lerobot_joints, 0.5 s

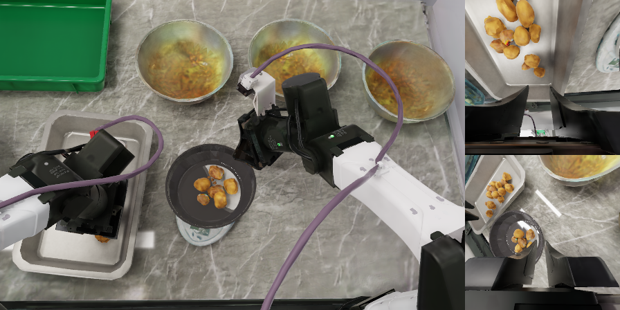R joints 22 90 54 -13 -29 -7, 315 -88 96, 34 67 -66, 71 -64 -29, 17. L joints -39 81 52 -53 -5 -29, 176 160 69, 15 -2 -99, -16 -99 -1, 46. Camera 3 -10 848, 37 -8 -93, -2 -100 8
{"right_j1.pos": 22.4, "right_j2.pos": 90.2, "right_j3.pos": 53.7, "right_j4.pos": -13.2, "right_j5.pos": -29.1, "right_j6.pos": -6.9, "right_grip.pos": 21, "left_j1.pos": -39.3, "left_j2.pos": 81.2, "left_j3.pos": 52.0, "left_j4.pos": -52.9, "left_j5.pos": -4.8, "left_j6.pos": -29.2, "left_grip.pos": 55}

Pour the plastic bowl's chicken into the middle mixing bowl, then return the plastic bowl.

{"right_j1.pos": 22.6, "right_j2.pos": 91.9, "right_j3.pos": 52.1, "right_j4.pos": -12.7, "right_j5.pos": -28.3, "right_j6.pos": -6.0, "right_grip.pos": 0, "left_j1.pos": -39.3, "left_j2.pos": 81.2, "left_j3.pos": 52.0, "left_j4.pos": -52.9, "left_j5.pos": -4.8, "left_j6.pos": -29.2, "left_grip.pos": 57}
